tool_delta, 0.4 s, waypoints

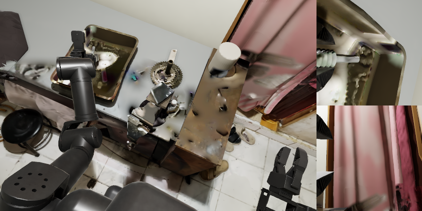R 519 605 122, 40 -22 89, 1 97 23, 56. L -284 818 629, -3 71 70, 100 0 4, 41. Camera 826, 8 91 41, 100 -9 0

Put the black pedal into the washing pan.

R500500500500500500502 L516513413500502499501
